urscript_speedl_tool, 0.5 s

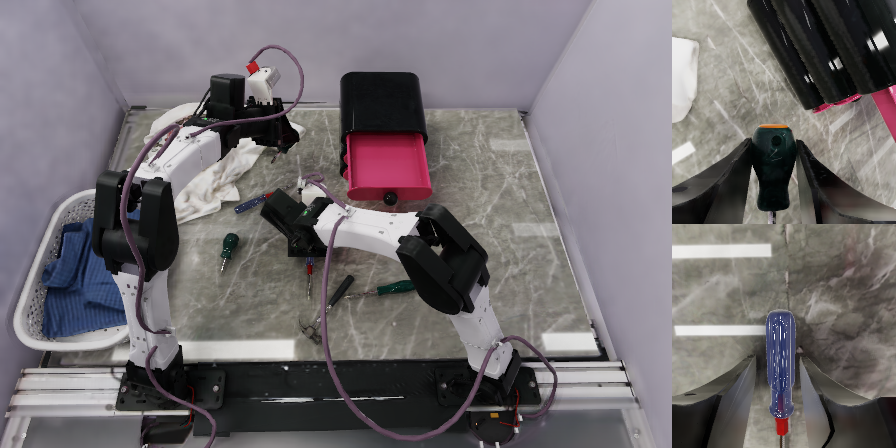R -45 842 427, -1 86 50, 100 1 1, 38. L -93 704 644, 64 48 60, 77 -41 -49, 35. Camera 860, 2 86 50, 100 -2 0

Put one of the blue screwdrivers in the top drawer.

speedl(in_tool([0.001, 0.000, 0.000, -0.01, 0.00, -0.01]), a=5) # right
rq_move(255) # right
speedl(in_tool([0.000, 0.000, 0.000, 0.00, 0.00, 0.00]), a=5) # left
rq_move(255) # left
